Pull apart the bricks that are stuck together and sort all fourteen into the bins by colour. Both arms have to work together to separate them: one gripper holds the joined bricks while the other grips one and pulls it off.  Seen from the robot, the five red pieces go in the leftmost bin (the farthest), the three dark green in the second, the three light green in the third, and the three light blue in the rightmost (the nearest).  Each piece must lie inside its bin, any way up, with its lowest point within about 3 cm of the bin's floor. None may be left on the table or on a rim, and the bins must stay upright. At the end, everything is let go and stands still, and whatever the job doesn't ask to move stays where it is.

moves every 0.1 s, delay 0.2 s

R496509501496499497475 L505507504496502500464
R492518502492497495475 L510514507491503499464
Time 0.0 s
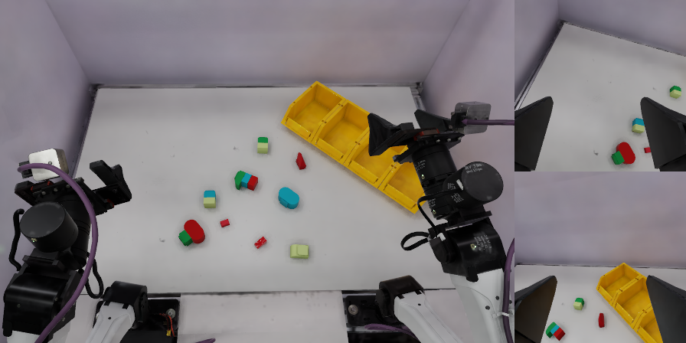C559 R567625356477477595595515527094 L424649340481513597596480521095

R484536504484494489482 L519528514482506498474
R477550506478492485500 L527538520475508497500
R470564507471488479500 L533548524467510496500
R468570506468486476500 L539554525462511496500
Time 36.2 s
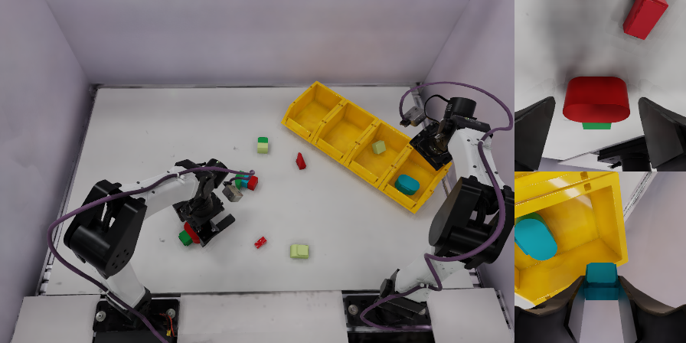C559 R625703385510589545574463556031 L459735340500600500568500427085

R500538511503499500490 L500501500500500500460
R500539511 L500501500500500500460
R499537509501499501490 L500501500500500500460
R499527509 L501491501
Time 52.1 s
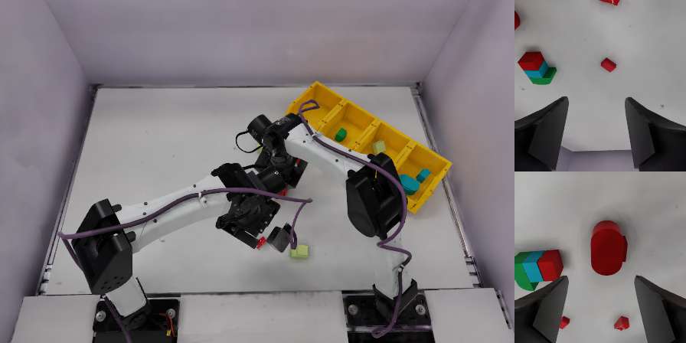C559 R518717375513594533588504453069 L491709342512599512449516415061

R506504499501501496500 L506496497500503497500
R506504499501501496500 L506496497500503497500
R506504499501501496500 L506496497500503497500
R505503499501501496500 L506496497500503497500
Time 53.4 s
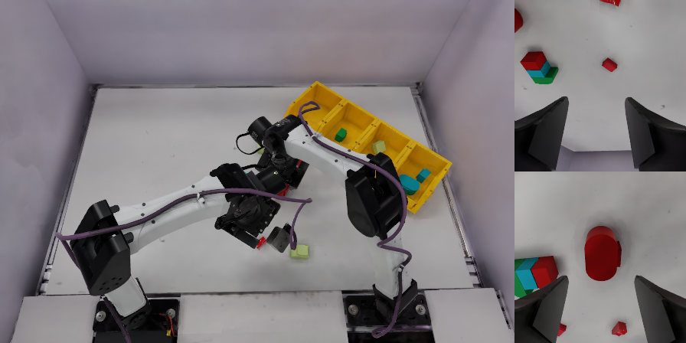C559 R520718375517593534588502452069 L491709342512598512449517416061

R504528507500499500500 L505496497500502497500
R504520508 L504497498
R503510507501499500460 L503498498
R502504505501499500460 L503498498
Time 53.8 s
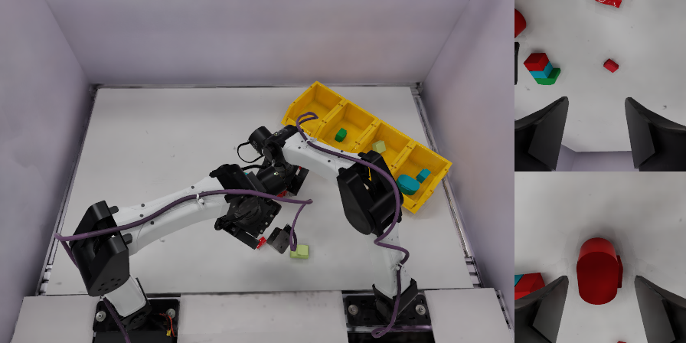C559 R521728375518593532587500452069 L492708342513598513448518416061

R502501505500499500460 L503498497
R502501504500500500460 L503498497
R503501503500500500460 L503498497
R503501503500500500460 L503498497
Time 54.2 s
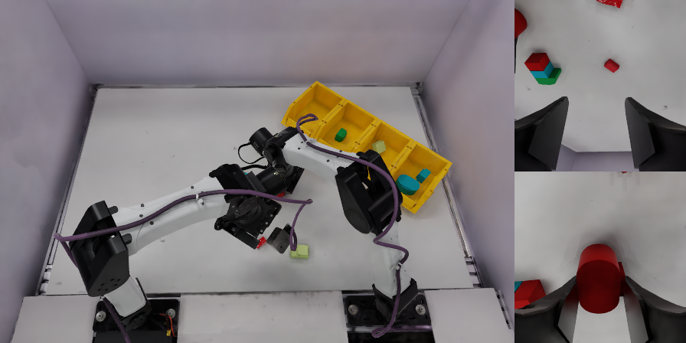C559 R521730376517593533588501452042 L492708342514598513448518417061

R501490502 L503498497
R499480500 L503498497
R500462502500497502490 L503499498
R499445505500495503490 L502499499
R505437517501487506490 L502502510499499501500
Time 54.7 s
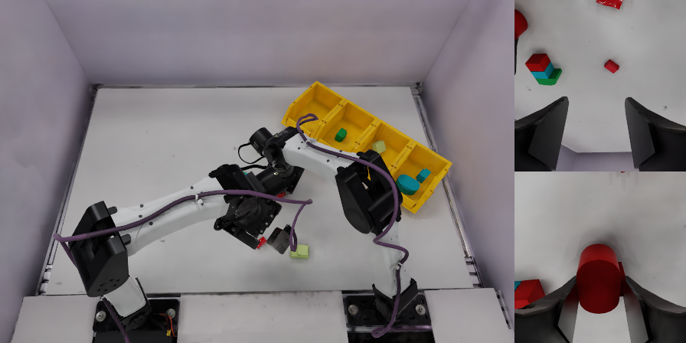C559 R521728376518593532588500452042 L492707342515598513448519417061

R512434527501480508490 L502504520498498503500
R525443544502470510490 L504508540496495505500
R531453557504462511490 L504514556494492508500
R532462565509454510490 L502520571491489511500
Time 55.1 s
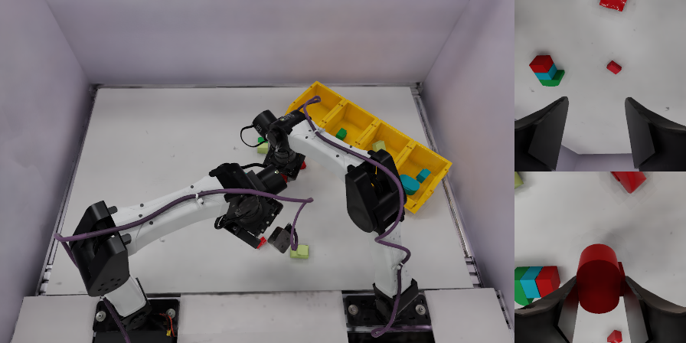C559 R523717382512593535592503460042 L494707344515598513448519417061

R528468570514449509490 L500523576488489513500
R522474574520446506490 L498525569488490512500
R519479577525445503490 L494527558487492511500
R516479574528448500490 L488530532488495509500
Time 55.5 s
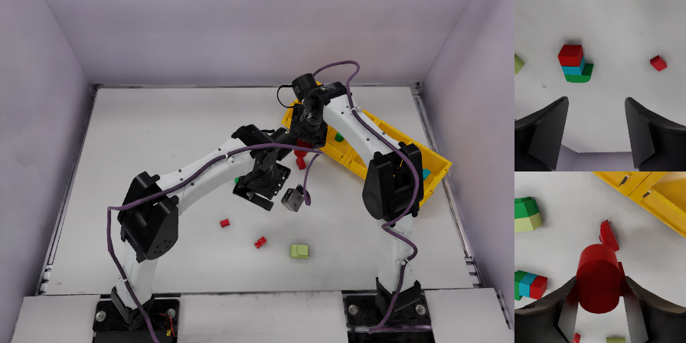C559 R539707404490590542599512498042 L499712372508599510458512410061

R515475572531452499490 L488530516490498507500
R510473563530459498490 L486528500491500506500
R505472555528465498490 L490523497494500505500
R500474544523473499490 L492519498495500504500
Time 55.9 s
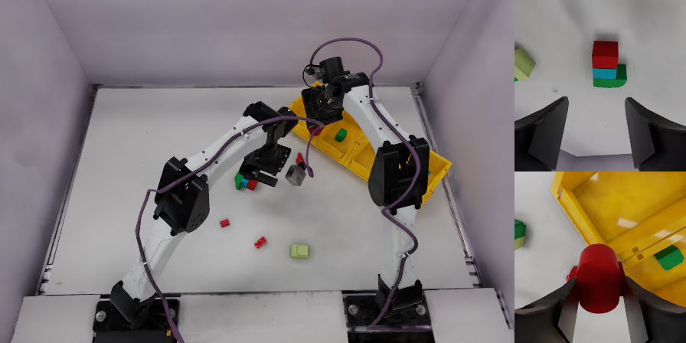C559 R547707420475583549594507534042 L498718382503600504462505408061

R497475537520479500490 L492519498495499504500
R495478527515485502490 L493516500496499503500
R494479520512489503490 L493515500496499503500
R493480516510492504490 L493515500496499503500
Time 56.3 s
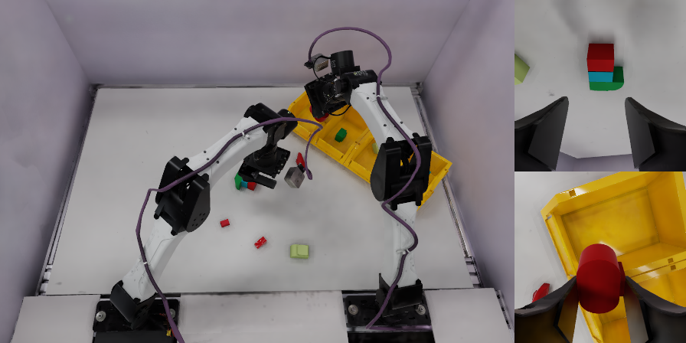C559 R550705430467577555583496555042 L498720381502600503461503408061

R493480514509494504490 L493515500496499503500
R493480514508495504490 L493515500496499503500
R494481513508495505490 L493515500496499503500
R494481513508495505490 L493514500497499503500
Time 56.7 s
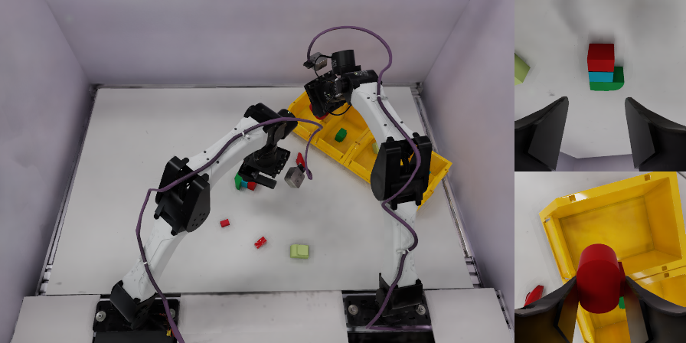C559 R550705430466576555582495558042 L498720381502600503461503408061

R494482512507495505490 L494509500498499502500
R494482511507495505490 L496503499
R494483511507496504490
R494483511507496504490
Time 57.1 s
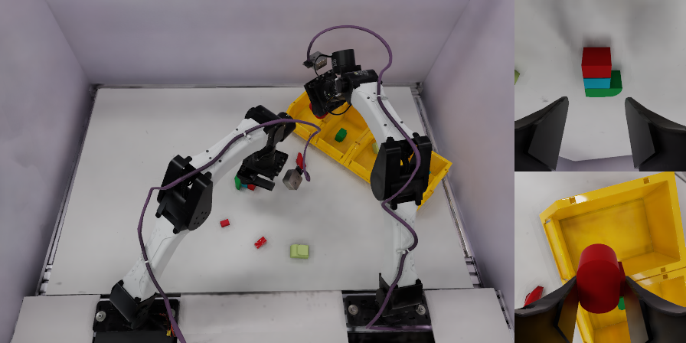C559 R550704431465575556581495558042 L496724381500600499461499408061

R495482511507496504490
R495483511507496504490 L500498500
R495483511507496504490 L500498500
R495483511507496504490 L500497501
R495483511507496505490 L500497501
R495483511507496505490 L500497501
R495484510506496504490 L500497501
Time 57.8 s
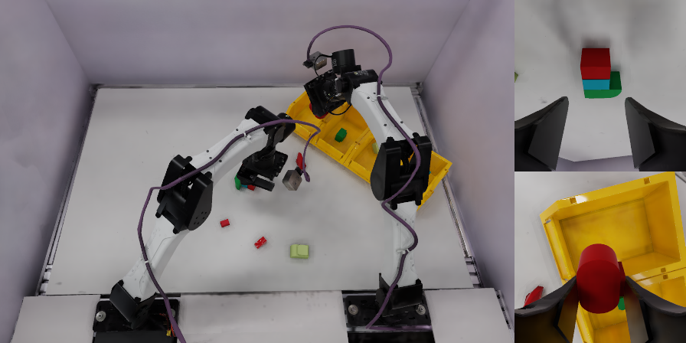C559 R550704431465575556581495559042 L496724381500600499461499408061

R496485509505497503490 L500497501
R496485508505497503490 L500497501
R496486508505497503490 L500497501
R496489506504497503490 L500497501
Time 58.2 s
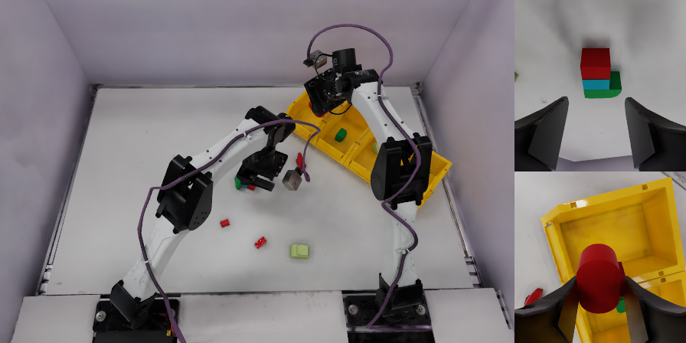C559 R550703432464574557581494559042 L496724381500600499461499408061

R496489506504497503490 L500497501
R496489506504497503490 L500497501
R496489506504497503490 L500498500
R496489506504497503490 L502505502501499499500
R497490506504498503490 L504512504502497498500
R498490506503499502490 L503522504501497498500
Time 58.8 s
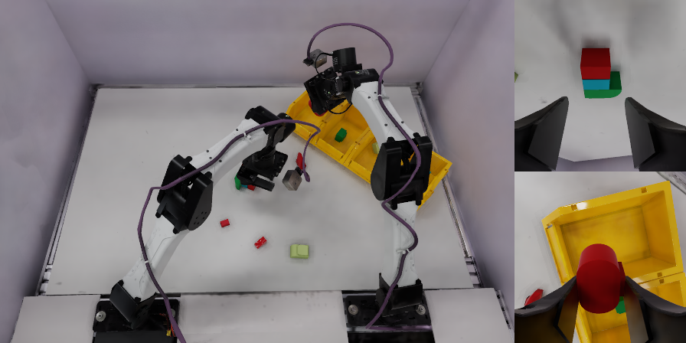C559 R549703432463573557580494560042 L496724381500600499461499408061

R499492505503499502490 L502531502
R499494503 L501531500500498500500
R499498501 L501530500
R493501508502499502490 L501524499500498500500
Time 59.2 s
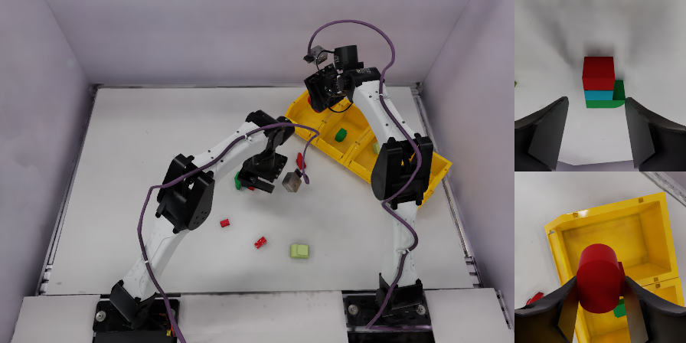C559 R549700433460571559579494561042 L496730381500600500462500408061

R485502515504498503490 L500521498499498501500
R483520518504498503490 L501515498499498501460
R483538516503497503490 L500513498499498501460
R486547510500498502490 L499513497498498501460
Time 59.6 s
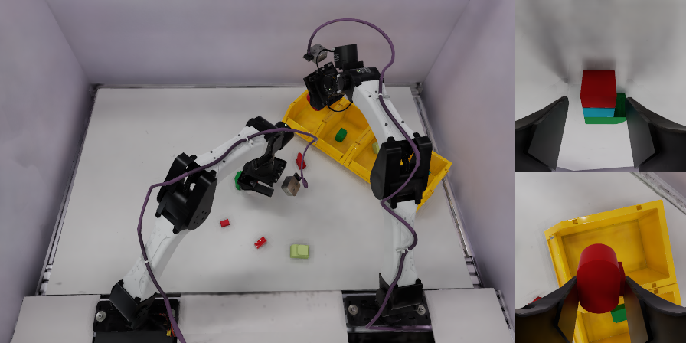C559 R548701436459569560579494561042 L496734382501600500462501408056

R487551505498499501490 L499513496498498501470
R488542503 L499513496498498501470
R488532501498500500490 L499513496498498502470
R489518499499500501514 L498500497498497501490
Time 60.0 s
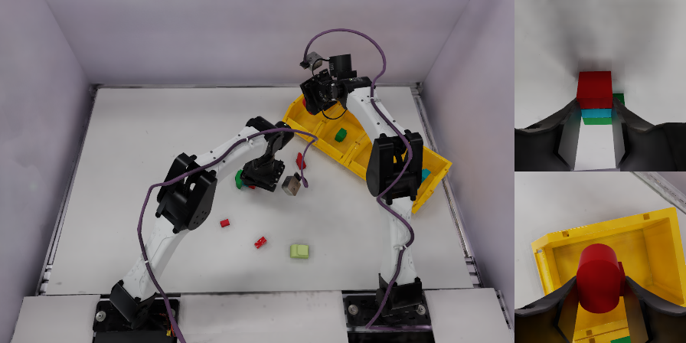C559 R547714440458568560578494562042 L496734382501600501462501408031

R490510498499500501511 L498486497498497501490
R493488495500500501511 L499481497497483498490
R495470491500500501500 L499479498496468496490
R498461487 L499486495492452494490
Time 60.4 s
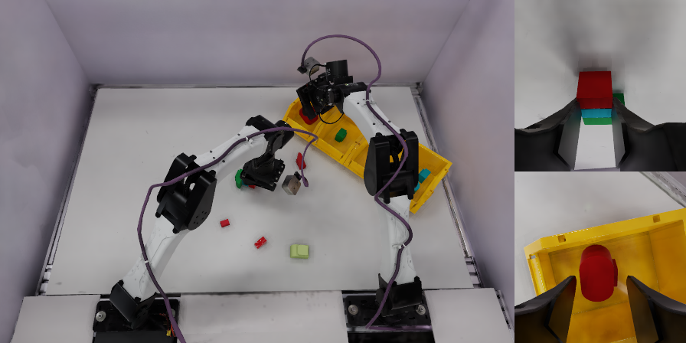C559 R546716441457567560578494562053 L497730382502600502464502407031

R500452485 L498493493488441493490
R499447478 L500498490485435493490
R496445471502499500500 L502497488483431492490
R493447466504499499500 L506495488481430492490
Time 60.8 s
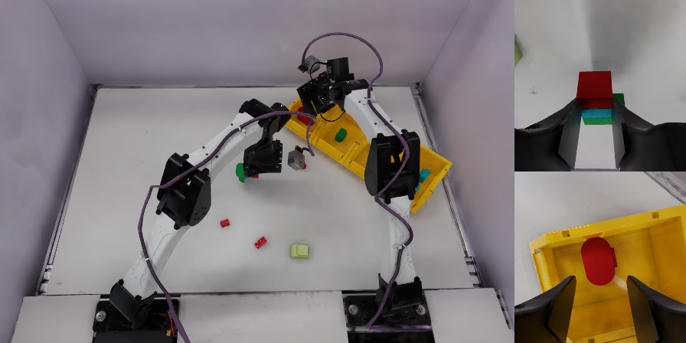C559 R546712439458569559578495562053 L497724384511599502510501400031

R491454462505499498500 L509493489480430492490
R485470454505499496529 L512493492479430492490
R480479450507498494529 L513494492477430492490
R476486445508497494521 L514494492475430491490
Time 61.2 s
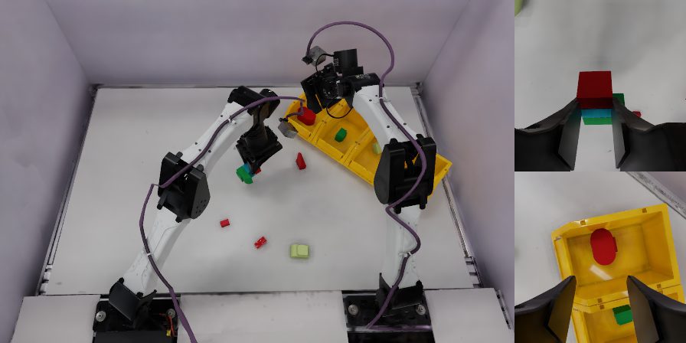C559 R546698430457566562578492563061 L499720383521598500567485427031

R476486446510497495500 L516494495474431491490
R477486447511498496500 L518492498474432491490
R478487448511499496500 L522481504477432490490
R479489448511500497500 L524474508481438489490
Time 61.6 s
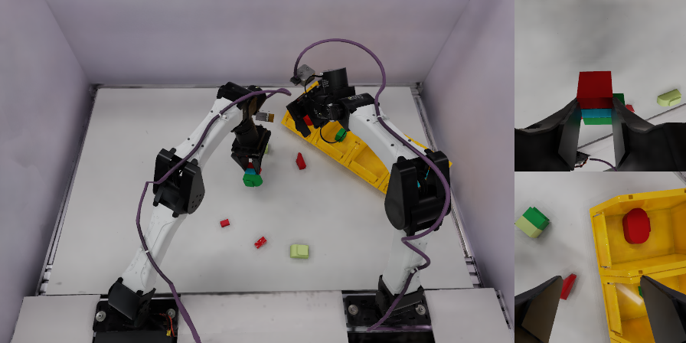C559 R538698413457567560573487567081 L500722380527596492594472479031

R479491447511501498500 L523470509483443489490
R481493447510501499500 L521472511487454490490
R482493448510501499500 L519477510489462491490
R483494453509502500500 L516482508492472493490
